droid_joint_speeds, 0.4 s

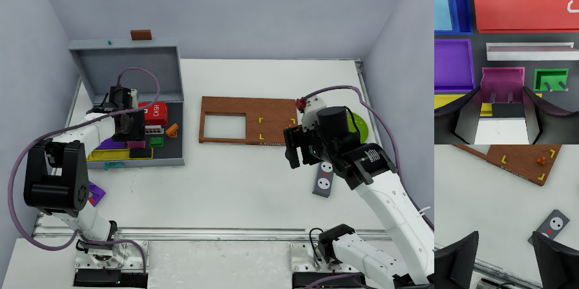R joints 23 53 57 -48 1 1, 236 -209 242, 65 26 -71, 38 -93 1, 67. L joints -4 94 57 -25 -3 -8, 357 283 83, 47 1 -88, 6 -100 2, 48. Camera -166 6 976, 49 0 -87, 1 -100 0

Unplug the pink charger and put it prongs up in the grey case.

[0.00, 0.00, 0.00, 0.00, 0.00, 0.00, 0.23, -0.04, 0.03, -0.12, 0.18, -0.06, -0.03, 0.61]
